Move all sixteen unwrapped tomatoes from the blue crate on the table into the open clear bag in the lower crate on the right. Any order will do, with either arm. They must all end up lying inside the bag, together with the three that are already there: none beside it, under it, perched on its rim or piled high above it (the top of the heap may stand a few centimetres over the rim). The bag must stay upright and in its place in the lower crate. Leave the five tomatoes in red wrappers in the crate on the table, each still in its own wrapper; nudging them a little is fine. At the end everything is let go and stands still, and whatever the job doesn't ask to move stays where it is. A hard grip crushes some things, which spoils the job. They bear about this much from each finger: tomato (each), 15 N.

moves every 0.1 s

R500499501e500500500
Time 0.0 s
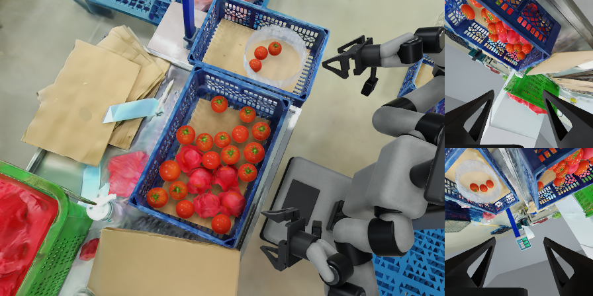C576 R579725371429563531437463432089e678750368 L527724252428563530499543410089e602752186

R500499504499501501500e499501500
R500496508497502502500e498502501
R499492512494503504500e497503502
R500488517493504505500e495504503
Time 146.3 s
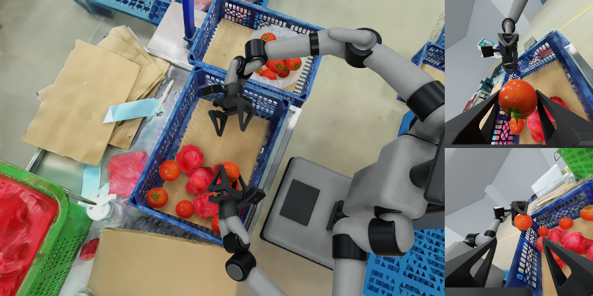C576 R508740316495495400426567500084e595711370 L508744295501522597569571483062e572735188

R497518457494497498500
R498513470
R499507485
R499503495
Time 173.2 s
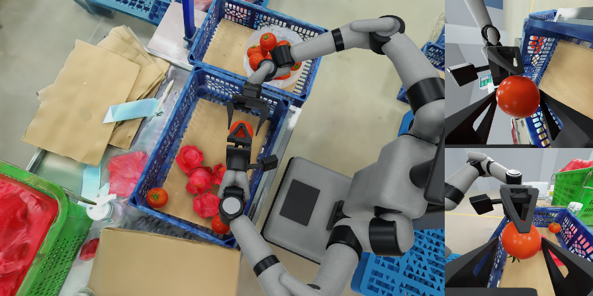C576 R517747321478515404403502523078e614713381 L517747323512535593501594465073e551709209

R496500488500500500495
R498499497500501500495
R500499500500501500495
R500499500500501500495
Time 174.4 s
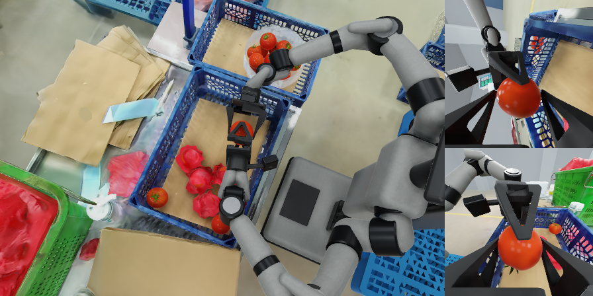C576 R516747319477515404403502524070e612713381 L517747323513534593501594465083e551709209

L501502499
hold
hold
R502497510 L498498491498498498500
R504496519 L497495483496496497500
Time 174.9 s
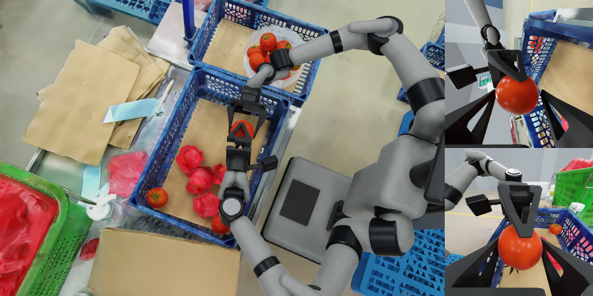C576 R517747320478515404403502522070e613712381 L516747322511536593503593464083e552709208

R510494538504501498500 L493494474492492495500
R511490552506503497500 L492493470489489494500
R517492564511505495500 L487496468485485493500
R521494567514506494500 L485497469484483492500
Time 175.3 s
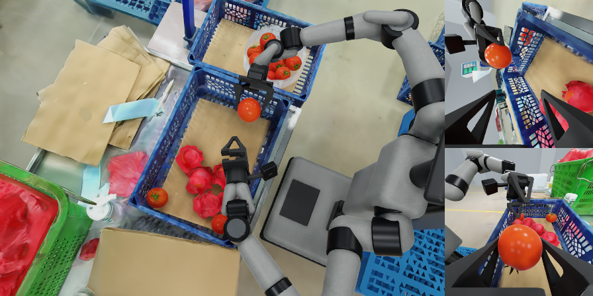C576 R523746340476526406404505526070e621707382 L512748310500552585520584449083e559711198

R527500567518507491500 L484501470481481490500
R529506567520508490500 L484503470479479488500
R531510564522509489500 L486505471478478488500
R531513563522510488500 L487507472477477488500e502494501
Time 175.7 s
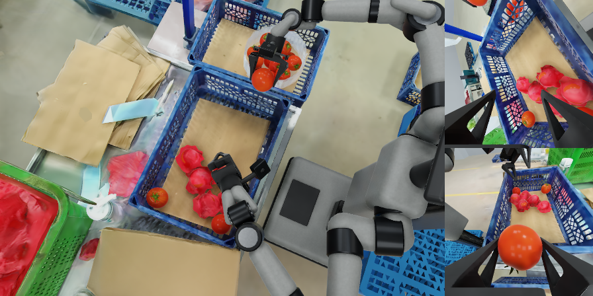C576 R534750365473555421408509538070e632698381 L504750298487576564550561438083e563713194

R531517561523510487500 L489510472476477487500
R531521561523511486500 L491513472475477487500
R531526558523512486500 L492518470474477486500
R530528557523512486500 L491514471474477487500
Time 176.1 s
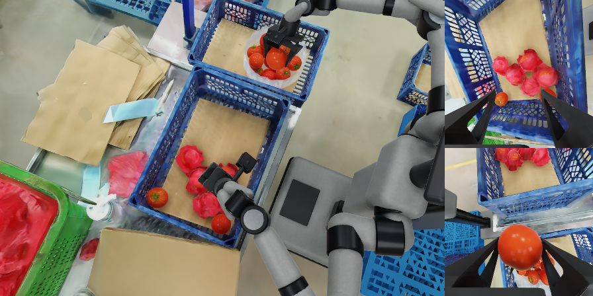C576 R547761388478582447417512554070e637693379 L500755287487594530578529445083e561701200

R528529556522512486500 L492516470474476487500
R527530556521512486500 L495520469474476486500e486467543
R527532555519512486500 L497524468475476486500e484478545
R526533552518511486500 L499530468475475486500
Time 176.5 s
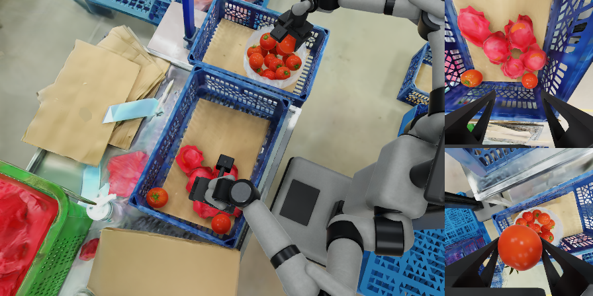C576 R559774411490596476430510570070e636693379 L497762274499600494596499472083e556688216

R526536551516509487500 L503537469476477486500
R526539550514508488500 L504542470478479487500
R525548543511507489500 L508540478485485489500
R522555535509507490500 L509533486491491493500e485523509
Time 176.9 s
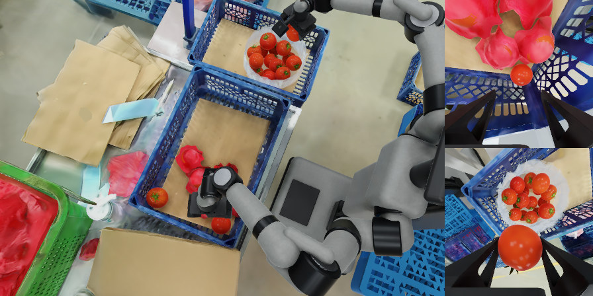C576 R569789431503600495439506579070e630699381 L497776264517594471598482499083e549688231

R514558519506504493500 L507517495497496496500e491518497
R508558508504502495500 L503507499
R502544502502501498500
R498530500
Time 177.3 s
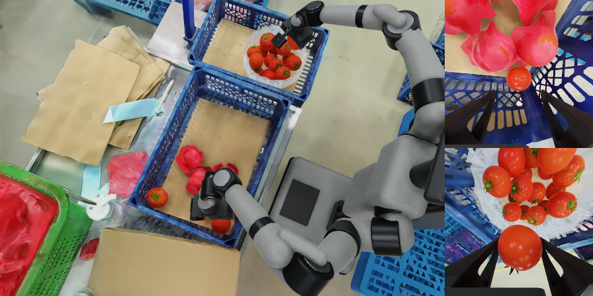C576 R573810433510599498442507581070e623710383 L499779263520593470598480502083e547692230

R498512502
R499503503
R498498503
R498497503
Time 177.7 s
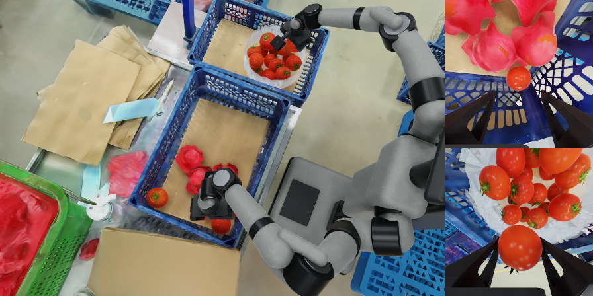C576 R573813433510599498442507581070e622712383 L499779263520593470598479502083e547692230

R498497503
R498498503
R499498502
hold
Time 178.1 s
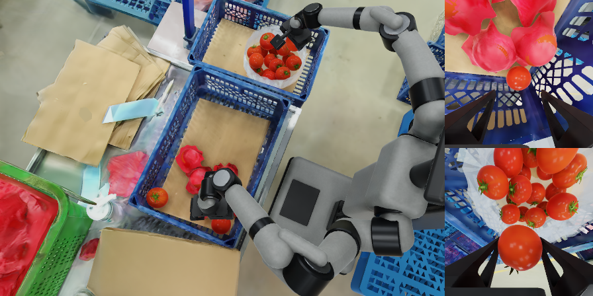C576 R572812434509600499442506581070e622712383 L499779263520593470598479502083e547692230

hold
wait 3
R501509500 L502508497499500500495
R501519500 L503516494498500500495
R502524500 L505523492497499500495
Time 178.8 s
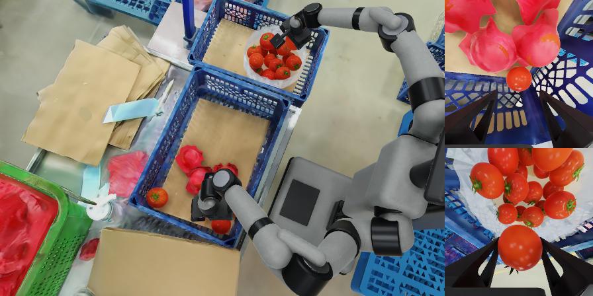C576 R572815436508600500442505582070e621713383 L499781262520593470598480503078e547694230

R502528496 L505526491497499501495
R501524496 L506524492498500500495e495519492
R501521498 L506522493499501499495e496519490
R500512499 L507520493
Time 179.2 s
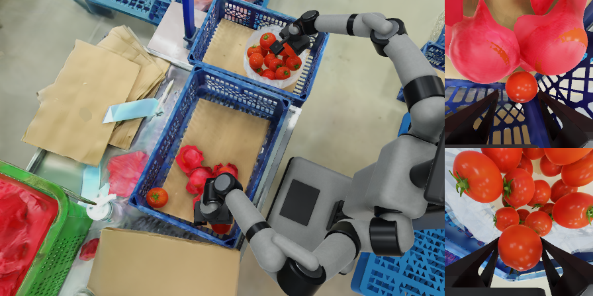C576 R573823435509600500442506581070e618719383 L500789259520593468598481504072e545699228

R500506499 L508520493
R500502499 L504513496
L501506498
L500503499
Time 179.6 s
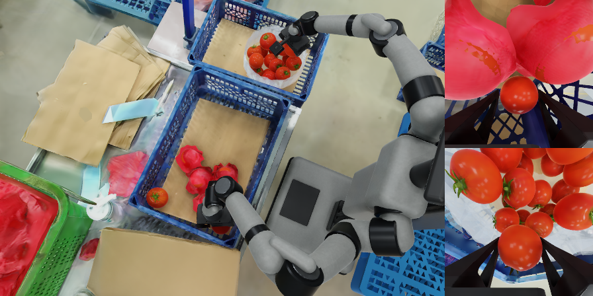C576 R573824434509600499442506581070e618719383 L502792258522592468598479505071e545702227

L500502499
L500502499
L500502499
hold
hold
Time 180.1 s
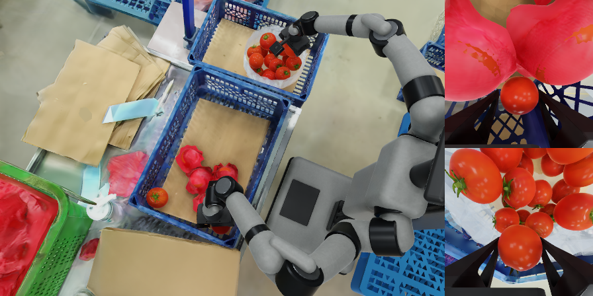C576 R573824434509600499442506581070e618720383 L502793258521592467598479504071e545702227

hold
hold
hold
R500500500500500500516 L500501500500500500495
R500500500500500500516 L500500500500500500495
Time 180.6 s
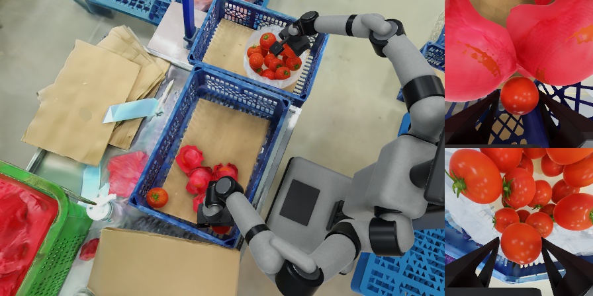C576 R573824435509600499442506581079e618720383 L501793258520592467598480504068e545702227

R500500500500500500511 L501501500500500500495
R501501499 L501500500500500500495
L500500500500500500495
L500500500500500500495
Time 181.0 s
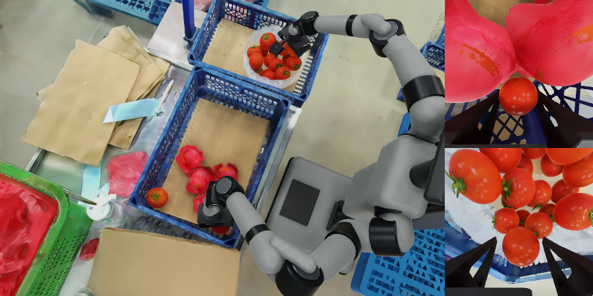C576 R573824435509600500442506581085e618720383 L502793258520592467598480504064e545702226

L500500500500500500495
L500500500500500500495
R500489500 L498490503502501501508
R499478500 L496479506504502501500
